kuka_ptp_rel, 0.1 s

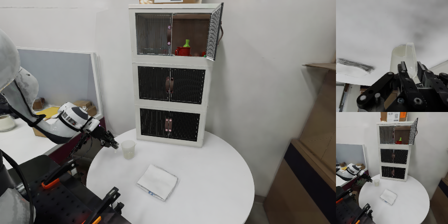R joints 82 80 -39 -105 2 159 114, 509 248 82, 42 -53 -73, 78 62 0, 24. Camera 22 -378 624, 80 46 -40, 51 -86 3

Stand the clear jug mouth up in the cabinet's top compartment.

PTP_REL {A1 0.97, A2 -2.51, A3 -1.06, A4 -3.02, A5 -0.40, A6 1.26, A7 -1.67}
GRIP(0.0)
